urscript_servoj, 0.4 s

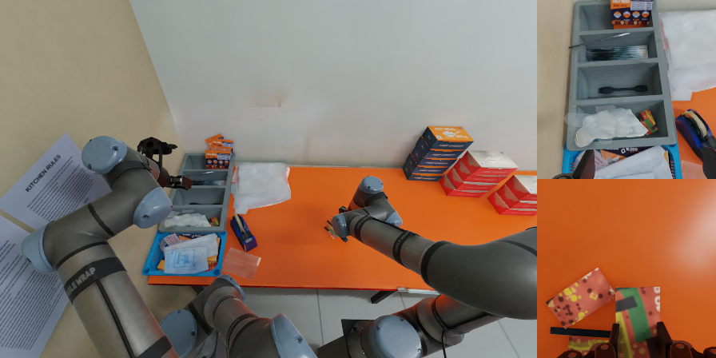R joints -73 -95 -129 -46 90 67, 439 -312 55, 1 0 -100, -77 -64 -1, 35. L joints -45 -54 -111 -86 70 42, 374 361 409, 46 -3 -89, -2 -100 2, 88. Camera -80 46 975, 66 1 -75, 2 -100 0
servoj([-1.2732, -1.6522, -2.2576, -0.7983, 1.5735, 1.1707]) # right
rq_move(154) # right
servoj([-0.7931, -0.9396, -1.9393, -1.5039, 1.2261, 0.7357]) # left
rq_move(0) # left

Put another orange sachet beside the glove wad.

servoj([-1.0536, -1.8245, -1.9715, -0.8835, 1.5956, 1.1043]) # right
rq_move(254) # right
